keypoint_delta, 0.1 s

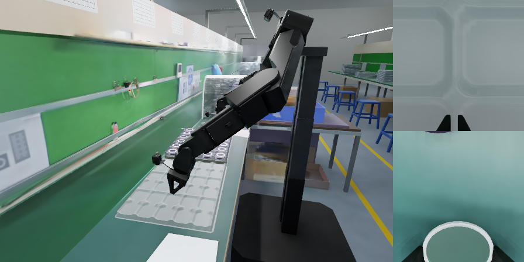R 161 460 1519, -1 100 0, 5 0 100, 45. L -81 444 704, -33 94 7, 22 0 98, 5. Camera 472, 0 31 95, 100 0 0

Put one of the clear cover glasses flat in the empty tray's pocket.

R501493501498500504497500496 L500502499505500520496499477
